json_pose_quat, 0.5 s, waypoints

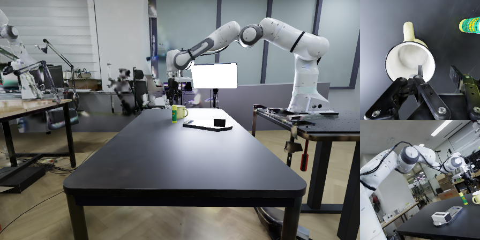R 744 -205 109, -2 1 -100, 63 78 -1, 48. Camera 670 1098 289, 3 -97 -22, -100 -3 -1
{"arm": {"position": [0.744, -0.205, 0.109], "rotation": [0.009, -0.333, -0.943, 0.000], "gripper": 0.048}}

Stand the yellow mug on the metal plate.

{"arm": {"position": [0.745, -0.206, 0.078], "rotation": [0.001, -0.332, -0.943, 0.000]}}
